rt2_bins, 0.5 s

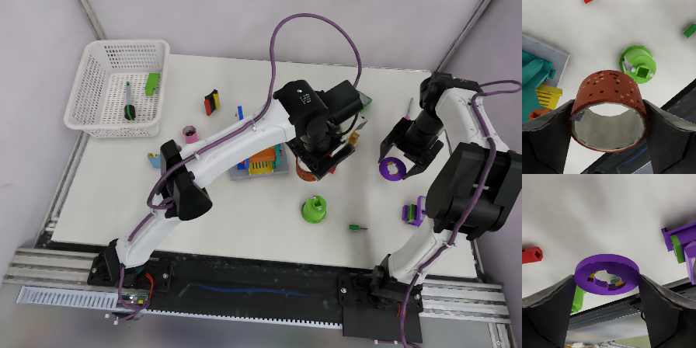R 305 -341 109, -1 0 -100, -62 -78 1, 67. L 255 -114 171, 21 -30 -93, -77 -64 4, 68. Camera -122 -14 829, 46 2 -89, 7 -100 1

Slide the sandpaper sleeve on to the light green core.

0 128 128 128 128 128 128 178 103 114 95 146 135 150 174
